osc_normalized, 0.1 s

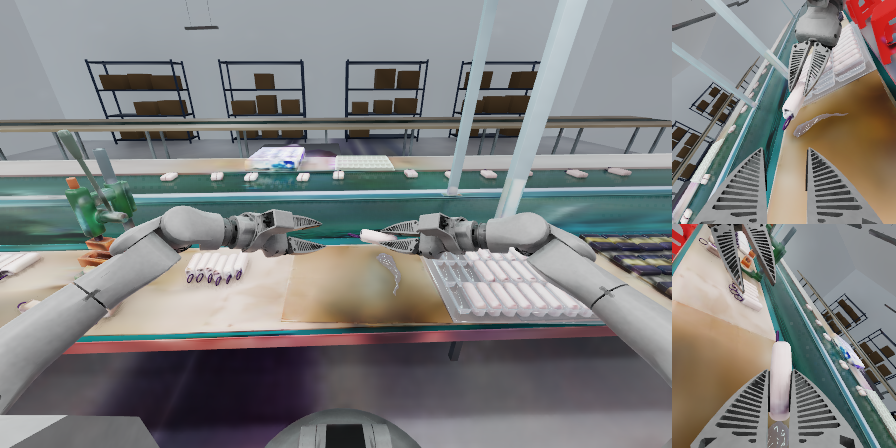R 419 -122 184, 61 70 -37, 69 -24 68, 27. L 390 66 209, 60 -70 -39, -68 -20 -70, 53. Base. Camera -242 23 571, 89 -1 -46, -1 -100 0

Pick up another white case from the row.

[0.047, -0.149, -0.027, 0.062, 0.067, -0.132, 0.64, 0.009, 0.114, -0.028, -0.054, 0.053, 0.127, 0.28, 0.000, 0.000, 0.000]
